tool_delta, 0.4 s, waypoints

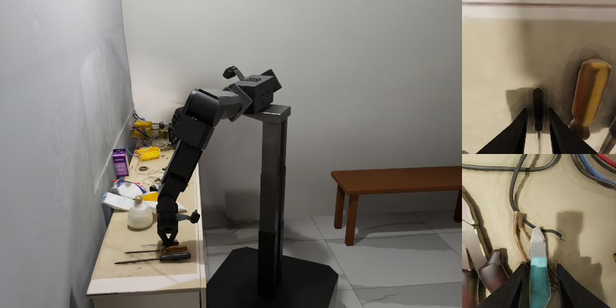R -331 767 2302, -34 94 7, -39 -21 90, 36. L -210 775 1259, -1 100 1, 12 1 -99, 25. Base. Camera 787, 0 34 94, 100 0 0

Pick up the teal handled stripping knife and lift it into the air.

R500500500500500500464 L502501499500500500501 B500500500
